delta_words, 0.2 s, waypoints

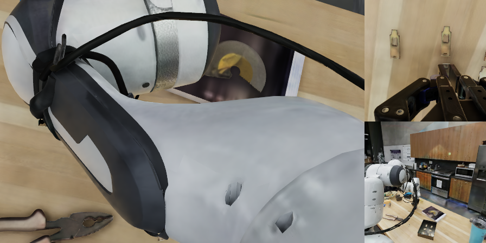R 66 677 278, 1 100 -4, -7 4 100, 11. Camera 695, 25 92 29, 96 -26 0

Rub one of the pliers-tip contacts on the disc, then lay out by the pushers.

R left 1 up 2 near 2 tipaway 0 close 11
